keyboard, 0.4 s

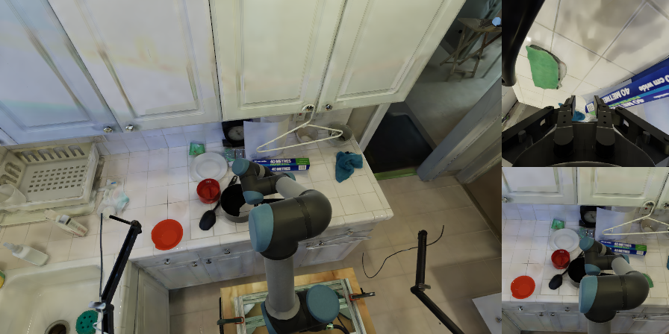R 128 1124 708, 61 75 27, -55 16 82, 31. Camera 1245, 0 82 57, 100 0 0

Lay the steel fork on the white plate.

> a95 f14 w66 i14 e5 j5 x1
